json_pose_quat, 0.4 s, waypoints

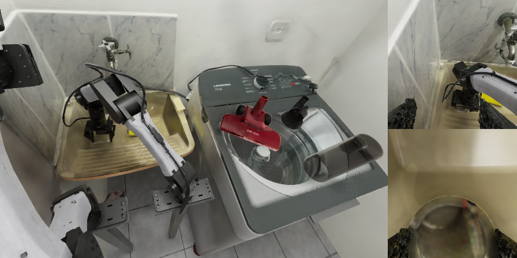R 354 135 109, -18 9 -98, -8 -99 -8, 71. L 209 181 581, 88 8 -47, 9 -100 0, 54. Camera -185 -32 820, 57 -29 -77, -29 -95 14
{"right": {"position": [0.354, 0.135, 0.109], "rotation": [0.043, -0.994, 0.035, 0.094], "gripper": 0.071}, "left": {"position": [0.209, 0.181, 0.581], "rotation": [0.024, -0.858, -0.036, -0.512], "gripper": 0.054}}

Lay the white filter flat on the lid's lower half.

{"right": {"position": [0.363, 0.131, 0.134], "rotation": [0.055, -0.995, 0.030, 0.078], "gripper": 0.066}, "left": {"gripper": 0.055}}
